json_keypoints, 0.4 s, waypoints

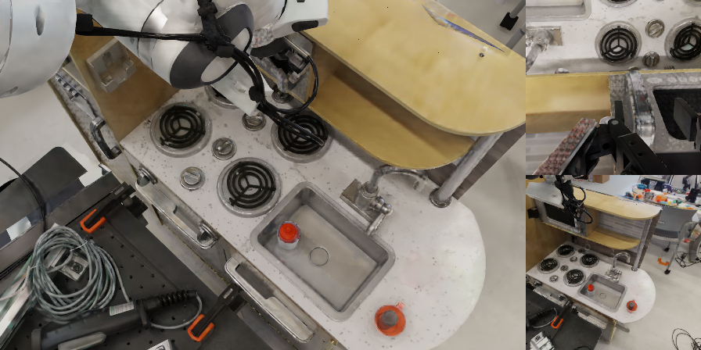R 627 49 371, 28 6 -96, -8 100 4, 51. Camera 267 -284 1062, 29 29 -91, 71 -71 0
{"arm": {"points": [592.9, 41.3, 486.4, 629.7, 13.1, 370.1, 624.1, 83.9, 372.9]}}

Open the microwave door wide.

{"arm": {"points": [610.2, 40.2, 478.7, 648.9, 13.1, 362.8, 642.8, 84.4, 366.2]}}
